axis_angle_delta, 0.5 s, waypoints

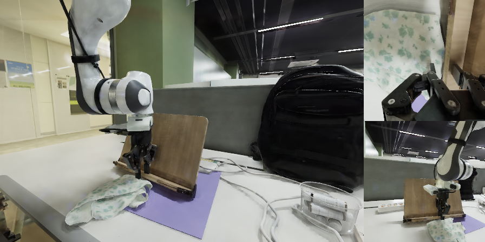R 470 24 46, 2 0 -100, 99 -12 2, 37. Camera 84 -326 303, 89 45 -13, 45 -89 2

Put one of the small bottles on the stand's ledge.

position: -0.3 -2.9 4.8; rotation: -0.16 0.86 -0.49 1.3; gripper: 3.6
